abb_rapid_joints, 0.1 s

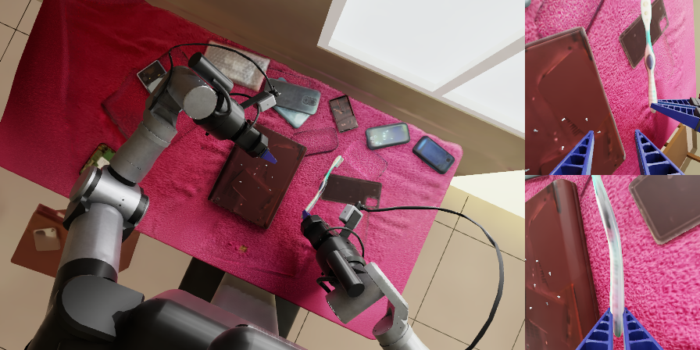R joints -16 -49 50 -126 -26 53 -7, 278 -58 60, 41 45 -80, -19 -81 -55, 10. L joints -34 30 -10 -81 76 92 87, 365 88 125, -7 -69 -72, -25 -68 69, 36. Camera 276 60 1075, 4 3 -100, 42 -91 -1
T_ROB_R: MoveAbsJ [-16.2,-48.5,49.9,-125.9,-25.7,52.6,-7.0], vmax, fine, tool0;
T_ROB_R: g_MoveTo 10.2;
T_ROB_L: MoveAbsJ [-34.3,30.1,-9.6,-80.7,76.2,92.0,86.7], vmax, fine, tool0;
T_ROB_L: g_MoveTo 36.5;

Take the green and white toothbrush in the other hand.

T_ROB_R: MoveAbsJ [-12.5,-49.5,48.6,-122.9,-30.5,40.0,-11.2], vmax, fine, tool0;
T_ROB_R: g_MoveTo 0.0;
T_ROB_L: MoveAbsJ [-24.8,24.7,-14.1,-92.3,69.3,81.3,78.1], vmax, fine, tool0;
T_ROB_L: g_MoveTo 25.6;
